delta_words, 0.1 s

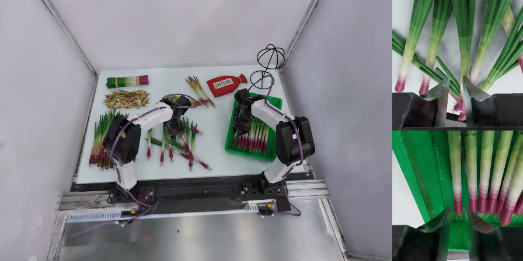R 201 905 452, -4 99 13, 96 7 -27, 19. L -103 908 431, -10 99 12, 89 4 46, 20. Camera 963, -1 89 45, 100 1 0

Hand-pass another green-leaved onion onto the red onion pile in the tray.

R left 1 up 32 near 2 tipaway 1 tipleft 1 close 1 L right 3 down 8 away 6 tipaway 2 ccw 1 tipright 1 close 1
